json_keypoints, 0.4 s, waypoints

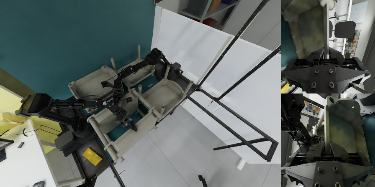R -113 200 267, -66 67 -34, 46 0 -89, 11. L -306 197 271, -82 -26 -51, -52 -3 85, 15. Camera -451 275 867, 43 -36 -83, -63 -77 0
{"right": {"points": [-34.6, 119.6, 307.6, -120.4, 200.4, 280.3, -106.2, 200.4, 253.0]}, "left": {"points": [-207.8, 228.1, 331.9, -315.1, 196.0, 285.5, -296.8, 197.2, 255.6]}}

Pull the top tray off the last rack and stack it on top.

{"right": {"points": [-26.4, 118.9, 339.0, -110.4, 199.7, 308.9, -101.4, 200.0, 291.1]}, "left": {"points": [-214.9, 228.6, 362.7, -318.4, 195.7, 310.7, -308.0, 196.1, 293.6]}}
